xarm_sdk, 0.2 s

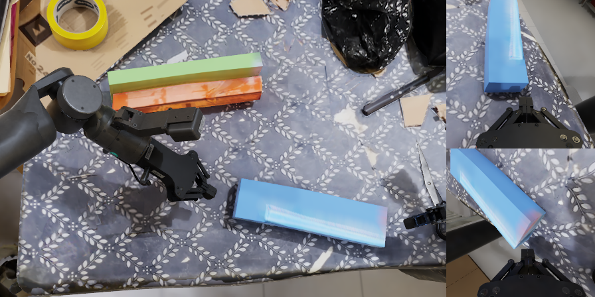R 302 -385 67, -11 65 -75, 20 -73 -65, 0. L 360 -56 69, -41 -78 -47, -91 32 26, 0. Camera 160 -1 883, 32 -9 -94, -4 -100 8
right.set_servo_cartesian([301.5, -384.8, 67.5, -139.1, -3.0, 13.1])
right.set_gripper_position(0)
left.set_servo_cartesian([360.2, -56.0, 68.6, 151.7, -57.4, -84.9])
left.set_gripper_position(0)

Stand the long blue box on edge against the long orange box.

right.set_servo_cartesian([298.3, -392.4, 66.4, -139.4, -2.5, 12.6])
left.set_servo_cartesian([362.9, -57.4, 68.6, 151.0, -57.3, -83.7])
